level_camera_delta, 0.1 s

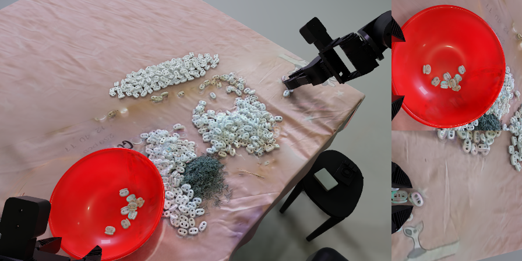R 281 700 610, -39 84 37, 69 0 73, 23. L -224 587 111, 11 87 49, 98 -1 -20, 70. Camera 722, -1 85 53, 100 1 0

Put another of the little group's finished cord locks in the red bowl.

R502504500500500500499 L500500500500500500501
